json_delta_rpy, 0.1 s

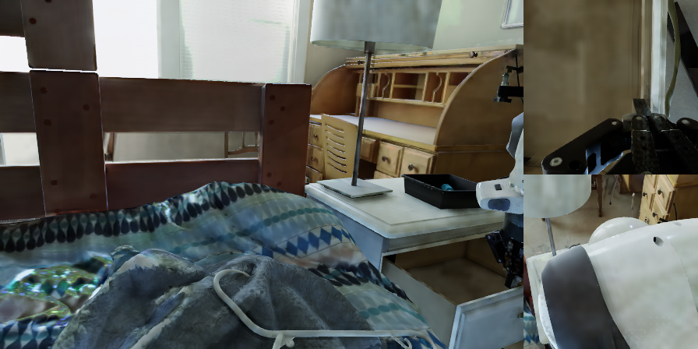R 314 -119 7, 4 -25 -97, -89 42 -15, 0. Camera 280 671 359, 63 -73 -25, -75 -66 4

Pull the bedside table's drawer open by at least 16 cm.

{}
